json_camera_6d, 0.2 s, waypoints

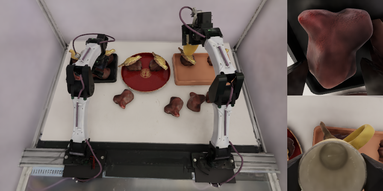R 258 -298 1013, -7 -33 94, 99 -10 4, 80. L -251 -151 1130, -32 35 88, 20 -88 43, 82. Camera 939, -1 -50 -87
{"right": {"position": [0.258, -0.298, 1.013], "rotation": [-0.078, -0.939, -0.335, 0.994, -0.098, 0.043], "gripper": 0.080}, "left": {"position": [-0.251, -0.151, 1.130], "rotation": [-0.927, -0.312, -0.209, 0.201, -0.882, 0.426], "gripper": 0.082}}

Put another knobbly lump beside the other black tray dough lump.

{"right": {"position": [0.258, -0.298, 1.013], "rotation": [-0.078, -0.939, -0.335, 0.994, -0.098, 0.043], "gripper": 0.038}, "left": {"position": [-0.252, -0.155, 1.112], "rotation": [-0.927, -0.319, -0.200, 0.203, -0.870, 0.449], "gripper": 0.081}}
